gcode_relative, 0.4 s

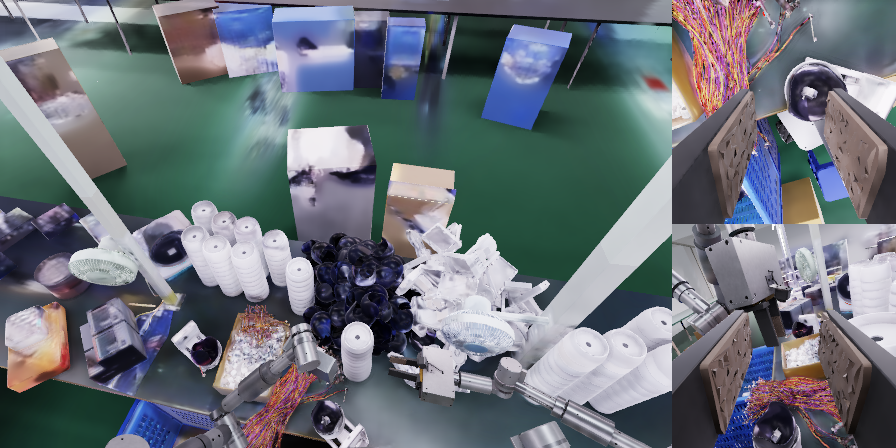R 297 -165 398, 24 97 0, 94 -23 -27, 34. L 308 64 310, -1 -6 -100, -50 -86 6, 34. Camera -66 -12 1433, 66 0 -75, -2 -100 -2

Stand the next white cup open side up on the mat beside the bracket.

T1 G91 G1 X0.0 Y0.0 Z0.0 A0.0 B0.0 C0.0 S34.7
T2 G91 G1 X75.4 Y-36.6 Z57.2 A3.2 B0.0 C1.7 S32.2
